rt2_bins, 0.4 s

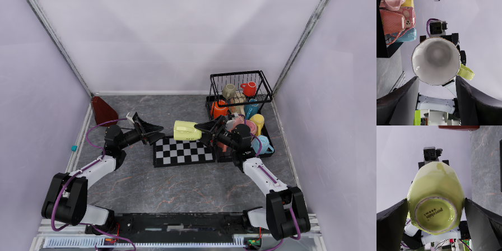R 335 -84 251, 58 81 -11, -10 -6 -99, 75. L 338 76 247, 50 -87 0, 3 1 100, 48. Camera -94 -40 981, 53 0 -85, 0 -100 0

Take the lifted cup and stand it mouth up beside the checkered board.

0 128 128 128 127 128 128 96 128 128 128 128 128 128 115
